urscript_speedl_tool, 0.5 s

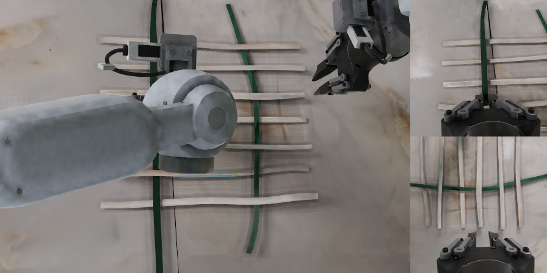R 345 824 329, -12 99 -1, -5 1 100, 23. L 97 858 288, -1 94 34, 100 0 3, 10. Camera 872, 19 94 27, 98 -20 0

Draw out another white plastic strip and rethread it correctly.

speedl(in_tool([-0.013, 0.044, -0.002, 0.00, 0.02, 0.00]), a=5) # right
rq_move(187) # right
speedl(in_tool([0.000, 0.000, 0.000, 0.00, 0.00, 0.00]), a=5) # left
rq_move(240) # left
